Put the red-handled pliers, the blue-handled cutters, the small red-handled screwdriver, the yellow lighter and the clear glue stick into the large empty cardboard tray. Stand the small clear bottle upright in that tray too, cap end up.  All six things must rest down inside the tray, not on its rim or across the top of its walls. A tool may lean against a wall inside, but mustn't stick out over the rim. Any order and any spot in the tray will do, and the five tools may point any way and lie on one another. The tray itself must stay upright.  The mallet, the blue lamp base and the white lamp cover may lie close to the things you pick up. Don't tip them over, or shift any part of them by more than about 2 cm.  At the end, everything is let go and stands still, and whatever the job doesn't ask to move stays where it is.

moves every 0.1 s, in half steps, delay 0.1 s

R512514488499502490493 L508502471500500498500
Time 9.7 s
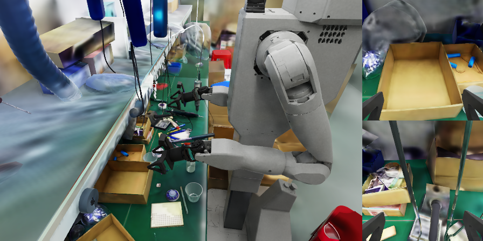C535 R482667537406533512513500599090e639661510 L467669417408536513514498599089e625660400

R527532474495502478492 L519504445499500494500
R532536467492502475495 L523508430497500492500
R529538462490502475492 L527508434497500492500
R529542464492504475492e509496489 L528508438499502492500
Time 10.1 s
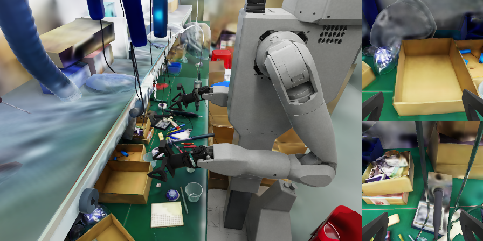C535 R485671534411544513515501599080e639660508 L469670406409538512513499599089e627659396

R525540464493502477500e505496495 L526508444499502492500
R521540463491500477491 L527508436497500492500
R520544467491502477491 L528506438499500492500
R515540464491504479495 L526508442499502492500
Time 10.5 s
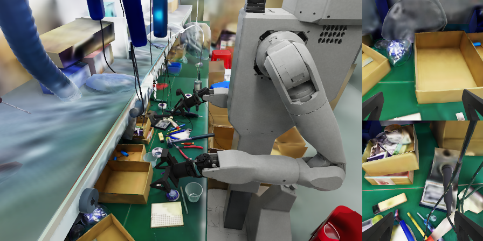C535 R490679528419558513518503598066e640660505 L473671393410542512513499599089e630656389

R510542456489504479491e488504486 L526508438499502492500
R504544457489504479491e483506492 L525508436499502492500
R503540463489500481495 L525510436497500492500
R501540467492502483490 L526510440497500492500
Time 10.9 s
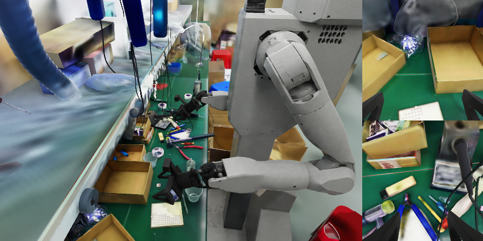C535 R491686521428569511522507597054e637661501 L477670380411545512514500599089e633653383

R501542464490504483490 L528512440499500492500
R499542462490504483495e480510513 L526514442501500492500
R498524470493502491500e489510540 L519512461499500492500
R497522478495496491491 L509510491
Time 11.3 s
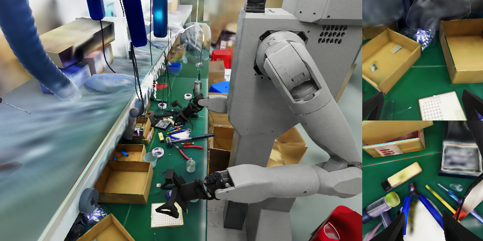C535 R491694514436576508526511596043e633662498 L481671368413548511513501599089e635650378

R501530492496502488490 L505506507e500504514
R495530477494500489494 L505504507e501506520
R496524472495500491500e485508520 L505504505
R496518474495498493500 L503502504
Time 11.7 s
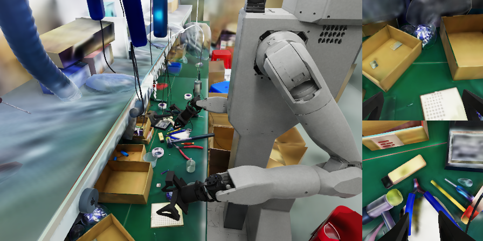C535 R490698512441580507529512595033e630664505 L481672368414550512514500599089e635650378

R501516490497500494495 L502502502
R500516488497500494495
R502516484495500495500e492504529
R500514484495500495500e491504534 Le499506518
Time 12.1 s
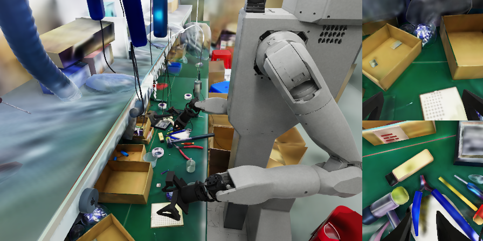C535 R490701510444583506530513594028e628665507 L481672368414550512514500599089e635651378

R498512488 Le499508520
R500510500
R503506494
R503504495
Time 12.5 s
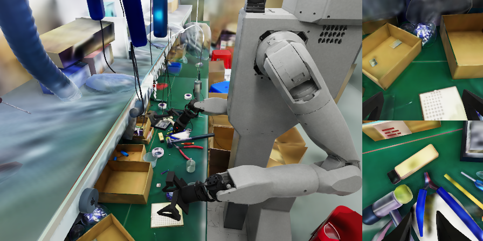C535 R489703509445584505530514594028e627665511 L482673368414550512514500599089e635651381

R503502495
R503502495
R503502494
R503502495
R502502498
hold
R499526490
R498550484
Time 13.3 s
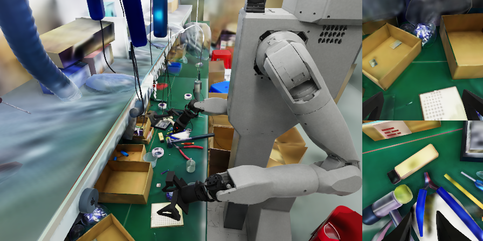C535 R489703508445584505530514594028e627665511 L482673368414550512514500599089e635652381

R498550486
R494534501e489504536
R491516505e487504540
R491506511
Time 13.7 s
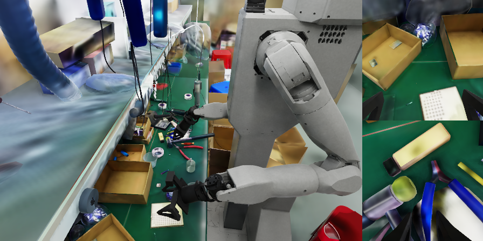C535 R489712505446584504530515594028e627665513 L482673368414550512514500599089e635652381

R495504507
R498506500
R496504501500500498472e492502517
R496500501500500500472e492502517
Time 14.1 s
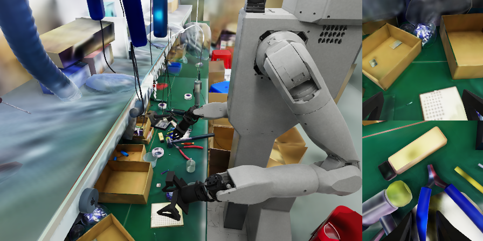C535 R489713506446584504530514594022e626666517 L482673368414550512514500599089e635652381

R494498503500500502486
R497498505500500500488
R498500502500500500488
R498498502500500500488
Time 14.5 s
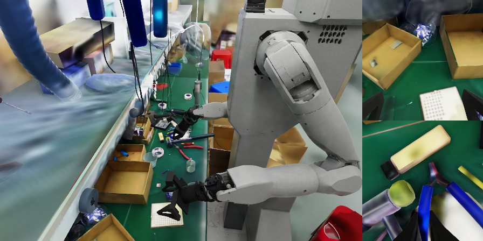C535 R489713506446584504529514595014e625666518 L482673368414550512514500599089e635652381

R506490497495506509490
R513480492490512518490
R523476493482498517490
R535482489475478510490
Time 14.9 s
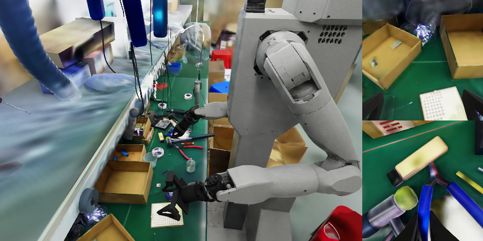C535 R488710504440580502531522593014e628665520 L482673368414550512514500599089e635652381

R520474499477474511490e524476616
R509472505480476515490e512476617
R488464488481480523490e500482589
R477464477483486525490
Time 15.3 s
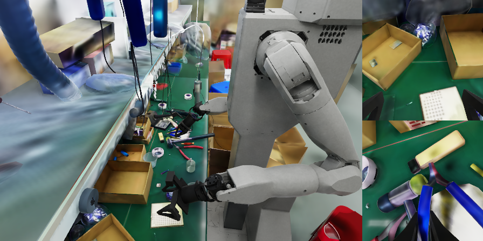C535 R491705502434572479514540591014e633661534 L482673368414550512514500599089e635652381

R470466472485490524490
R469464466483490525490
R480478487492496515490
R492496501
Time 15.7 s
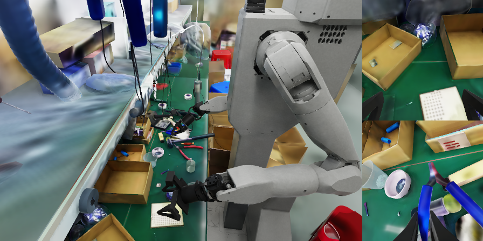C535 R486698496425557465499551586014e632660541 L482673368414550512514500599089e635652381

hold
hold
hold
R486492476504494499490
R475484449506490497490
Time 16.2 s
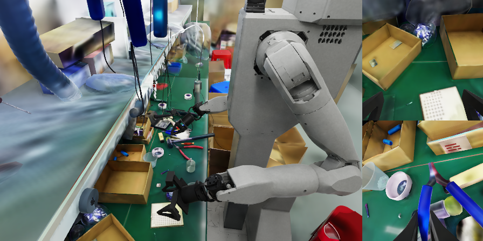C535 R485698496425556466499550586014e631660541 L482673368414550512514500599089e635652381

R467476434504486497490
R462472431504488497490
R465478434508488497490
R465478434506488497490
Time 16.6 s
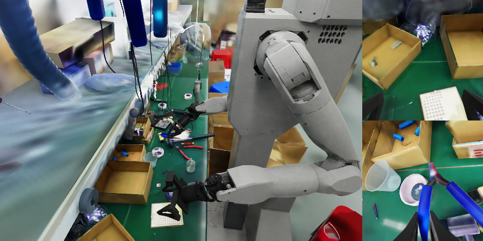C535 R480695484429560463493547588014e622664538 L482673368414550512514500599089e635652381

R465480434505488495490
R465482434507490495490
R463480435508490497490e424512492
R466482428508488497490e421508499
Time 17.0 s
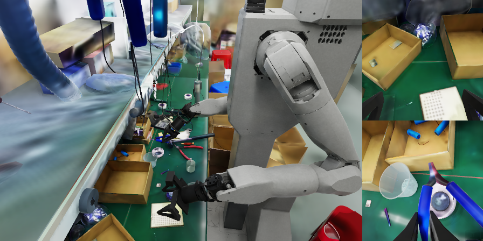C535 R474692472434564461488542590014e610667532 L482673368414550512514500599089e635652381

R463484437512486498490
R457486452514490498490
R461486437510490499490
R469488424510488497490e415500488
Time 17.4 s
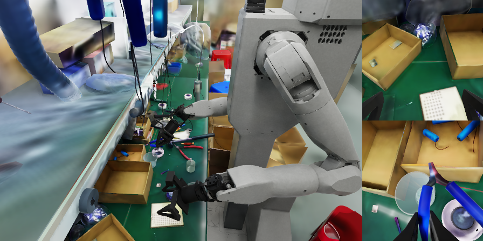C535 R467690460439569461482535592014e596668529 L482673368414550512514500599089e635652381

R467492426512488496490e408496495
R460490433514488498490
R452490448516490502490
R461488435512490500490e418488475
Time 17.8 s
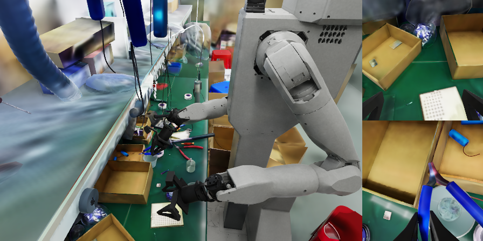C535 R462690446444574463476528593014e581668525 L482673368414550512514500599089e635652381

R471492421510488499490e416484477
R464490430510490499490
R455490442512496500490
R462490433510494501490e429480457
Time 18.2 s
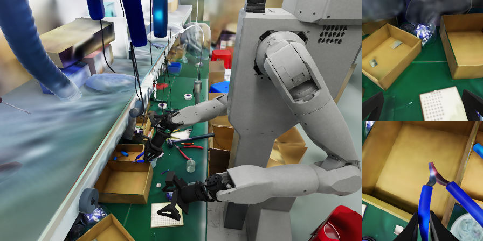C535 R456690433446577466470521593014e567666519 L482673368414550512514500599089e635652381

R471492423508492499490e428476464
R469492426506494499490
R455492438508500501490
R462494433506498501490e437470452
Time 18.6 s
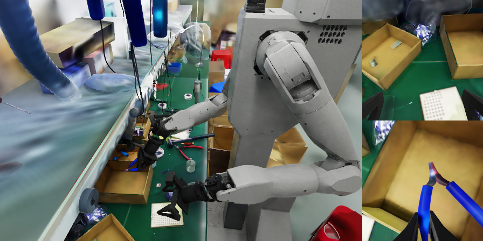C535 R450690420449580469467515593013e555662511 L482673368414550512514500599089e635652381

R468514434504492497490e429464472
R464532444503488495490
R455534468506492497490
R462544491504492497490
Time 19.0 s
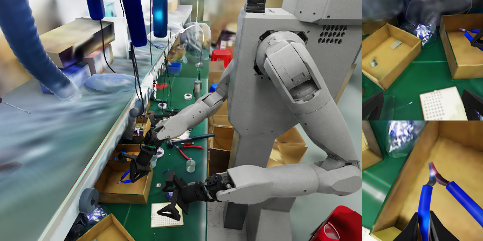C535 R444694408452582468462513592013e544656504 L482673368414550512514500599089e635652381

R477550497501488496490e443466526
R487552506501488496490e444466534
R478540515502492498490
R467522527502498500490
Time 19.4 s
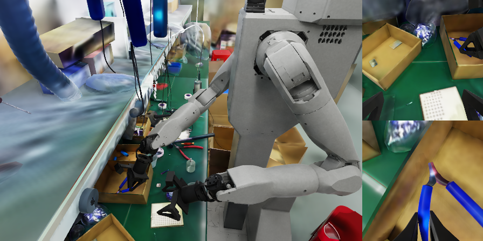C535 R442704405458584465455514588013e535650506 L482673368414550512514500599089e635652381

R484518512
R496520503e476482514
R503520495500496498490e473480512
R494512503
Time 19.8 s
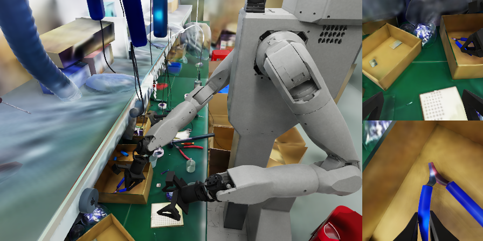C535 R440709407459584465454514588013e531648508 L482673368414550512514500599089e635652381

R481504509
R489510506
R498516500500498498490e485488506
R500512498e481484509
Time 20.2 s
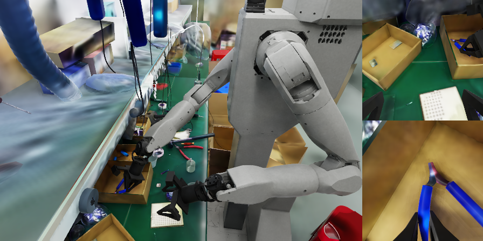C535 R438711408459584465453514587013e529646509 L482673368414550512514500599089e635652381

R496502501500498500514
R492494503498500502514
R498498500498500500512
R502504502
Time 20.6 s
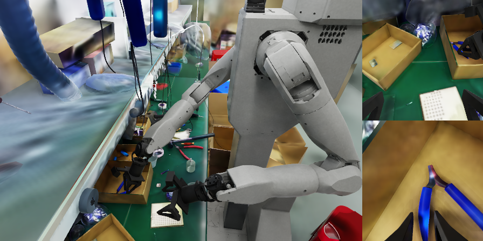C535 R438712408459584464452514587025e527644509 L482673368414550512514500599089e635652381

R504504501
R504502497
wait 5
R492452503497506508500
R485404506495510519500
R507396521493512521500
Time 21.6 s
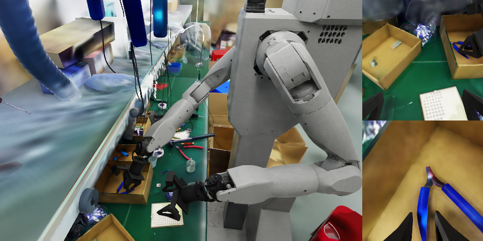C535 R437707408456582465454513588026e527645512 L482673368414550512514500599089e635652381

R537422535494512517500
R563464544497510508500
R577498546500508502500
R573504542500508500500
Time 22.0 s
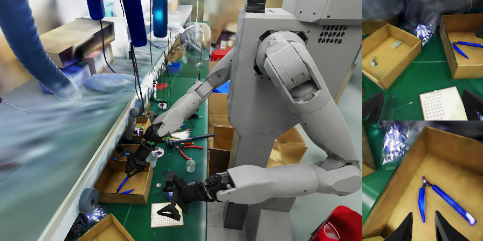C535 R442690414444575466459511591026e533648522 L482673368414550512514500599089e635652381

R566498541500506502500
R566490539498506502500
R562490540500506502500e567532533
R563496546500508502500e575534532
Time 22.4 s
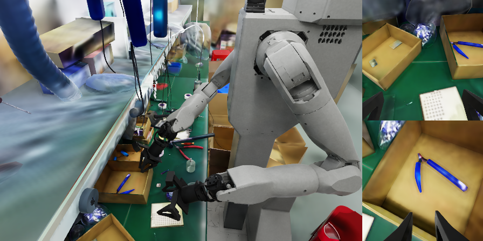C535 R455689421441574468463510592026e543654531 L482673368414550512514500599089e635652381

R569502547502506502500
R574504540500504500500
R562504552e572520536
R556504557502506500500e578520536
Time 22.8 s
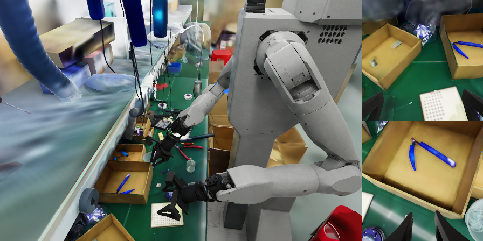C535 R467688429439574470467510594026e555658538 L482673368414550512514500599089e635652381

R556510557
R556518557
R547518564e569504547
R540520569504502497500e573504542
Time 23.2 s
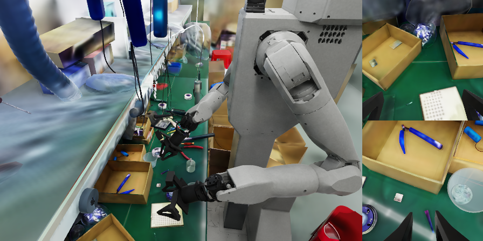C535 R477688440439574472469510594026e567660546 L482673368414550512514500599089e635652381

R544526569503504495500
R553528561503504492500
R545526564503504494500e566496537
R543524565503508494500e573498528
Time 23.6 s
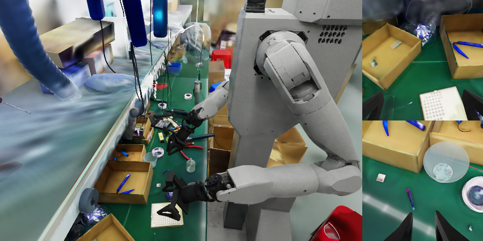C535 R484692452440576474471509595026e578660554 L482673368414550512514500599089e635652381

R549524562503508492500
R558526554503508490500
R553524559503510492500e572492522
R547522564503512492500e579494515
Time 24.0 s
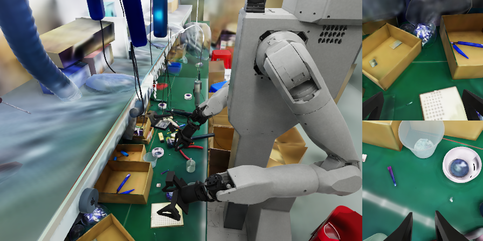C535 R492696463443579478477509597026e590659560 L482673368414550512514500599089e635652381

R554524557503512492500
R564526550503510490500
R556522551503510490500
R539516549503510494500e565490505
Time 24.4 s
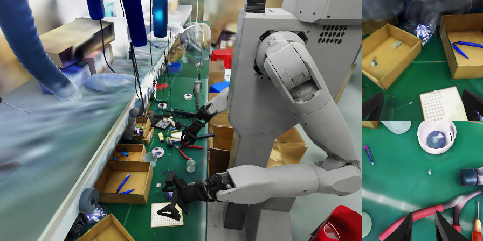C535 R502700474446582484484509598026e603657563 L482673368414550512514500599089e635652381

R530512540501508496500e562496493
R527512516499504496500
R533512501499502494500
R522508511499504496500
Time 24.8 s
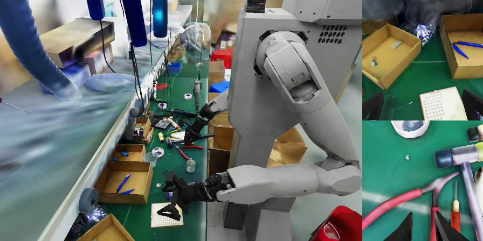C535 R507702481447584487490509599026e612655564 L482673368414550512514500599089e635652381

R515504518e533498491
R513504520502504498500e535500487
R520508511
R520506499
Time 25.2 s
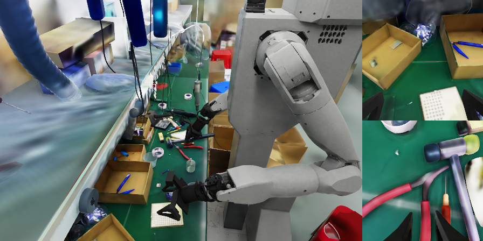C535 R508702485447584490493508599026e617655564 L482673368414550512514500599089e635652381

R513504508499502496500
R512504512e528500484
R509504509e526502484
R510504501
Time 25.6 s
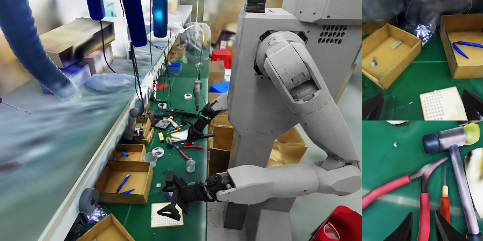C535 R510703487449585490495509599026e620654563 L482673368414550512514500599089e635652381

R510502488
hold
hold
hold
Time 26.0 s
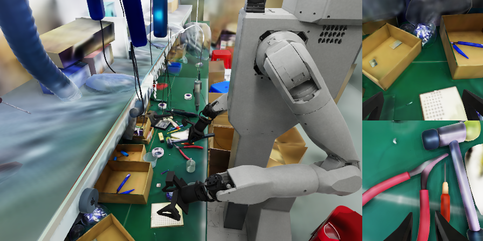C535 R511704486449586489494509599026e621654562 L482673368414550512514500599089e635652381

R500524500
R500550498
R496552501
R498538498e511510476
R490516499e512510472
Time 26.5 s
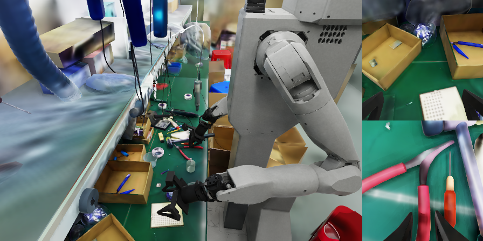C535 R512712486450586489494509599026e622655561 L482673368414550512514500599089e635652381

R492508499
R507510493
R506512499
R502508500502500500475
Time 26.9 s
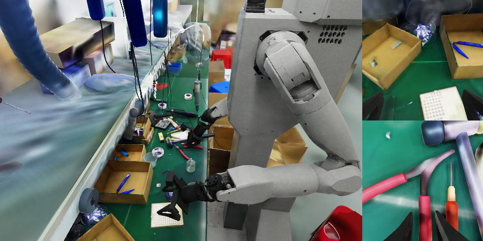C535 R510712486448585489495510599026e622656558 L482673368414550512514500599089e635652381

R502506500500500500475e507502491
R502504500500500500487e507502491
R505504495500500498487
R506504497500500498487
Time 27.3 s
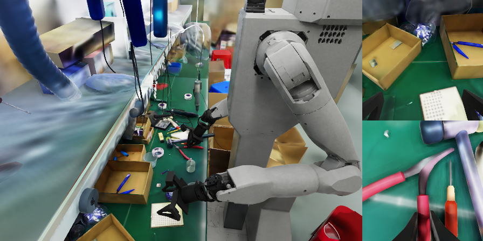C535 R510712486448585489494509599015e623656557 L482673368414550512514500599089e635652381

R522492499
R540478500500498500490
R550460499500482498490
R546446500500468500490
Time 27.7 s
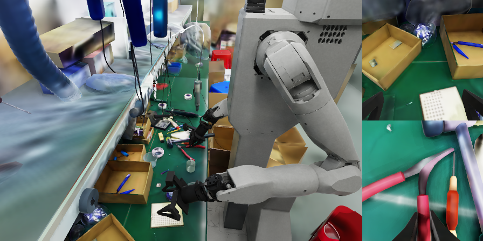C535 R515710485450586488493509599015e625654559 L482673368414550512514500599089e635652381

R531438508502462502490e485456581
R520436513503462504490
R507458509503476504490
R497480506503492504490
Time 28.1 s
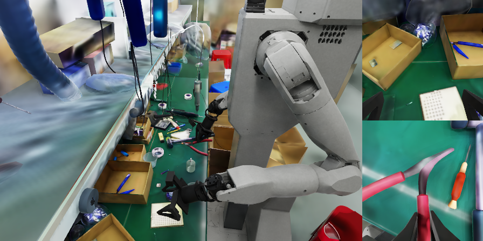C535 R523700485455586476469510595015e625647572 L482673368414550512514500599089e635652381

R494494501
R497496496
R496496499
R496496499
